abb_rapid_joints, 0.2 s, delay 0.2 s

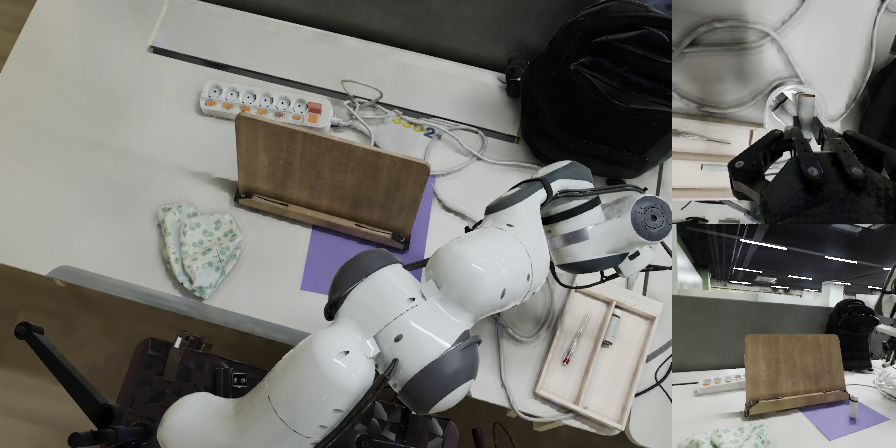R joints -32 49 -13 -81 27 135 28, 576 -498 125, 20 1 -98, 98 6 20, 22. Camera 119 -118 1322, 29 8 -96, 26 -97 0
MoveAbsJ [-32.4,49.1,-13.3,-81.3,26.7,135.2,27.8], vmax, fine, tool0;
g_MoveTo 22.4;

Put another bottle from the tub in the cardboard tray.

MoveAbsJ [-35.9,52.1,-12.5,-75.5,22.3,130.7,17.3], vmax, fine, tool0;
g_MoveTo 0.0;
